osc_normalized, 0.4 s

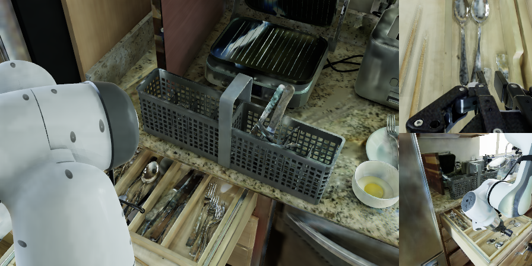R 288 229 -82, -21 -62 -75, -97 25 6, 18. Camera -69 -119 871, 65 18 -74, 26 -97 0

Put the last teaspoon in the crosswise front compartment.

[0.054, -0.009, 0.489, -0.004, 0.000, -0.011, -0.04]
